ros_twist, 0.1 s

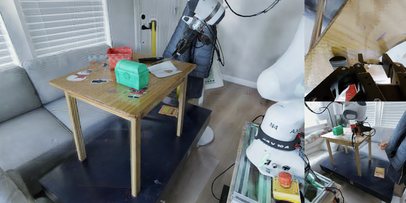R 543 -254 51, 45 34 -83, -60 80 1, 35. Camera 137 678 361, 44 -73 -52, -86 -51 1

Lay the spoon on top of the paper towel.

twist: {linear: {x: 0.007, y: 0.003, z: 0.029}, angular: {x: 0.08, y: -0.10, z: 0.05}}
gripper: {position: 0.000}
